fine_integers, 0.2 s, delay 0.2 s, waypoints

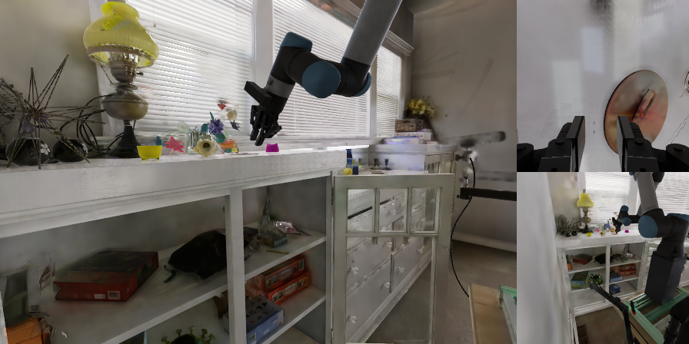R 678 -75 443, 58 -13 -81, 79 -16 59, 23. Camera 193 554 421, 61 -79 -11, -79 -61 -2
67845,-7488,44297,20157,16326,5256,2322

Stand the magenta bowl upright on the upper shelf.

65481,-9750,48033,20436,12095,5043,2335
